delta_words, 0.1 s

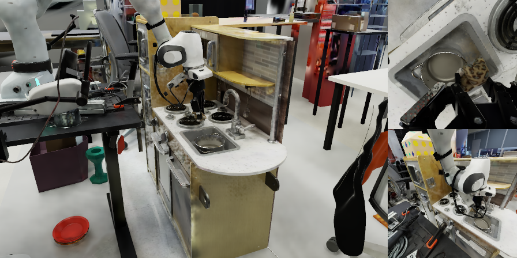R 27 465 1203, 13 99 0, 24 -4 97, 37. Camera 626, 0 40 91, 100 0 0

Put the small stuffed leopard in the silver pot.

R right 22 down 11 near 29 tipaway 1 ccw 1 close 37
